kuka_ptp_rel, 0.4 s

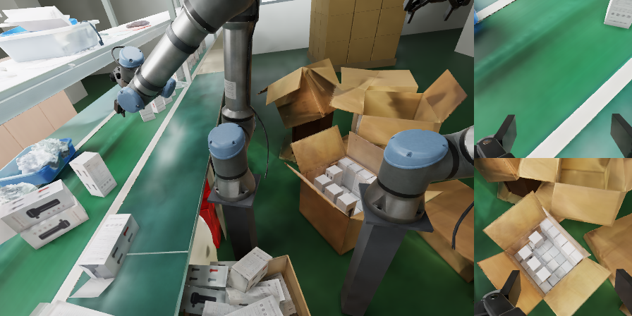R joints -73 -53 -111 -77 82 15, 367 -312 1174, 50 1 -87, -1 -100 -2, 87. L joints 3 -83 -133 -19 73 24, 190 749 950, 27 56 -78, 89 -46 -2, 88. Camera -565 2 1326, 75 30 -59, 27 -95 -13

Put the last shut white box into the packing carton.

R: GRIP(87.4)
L: PTP_REL {A1 18.73, A2 1.36, A3 -1.98, A4 -1.92, A5 -2.78, A6 4.29}
L: GRIP(87.6)
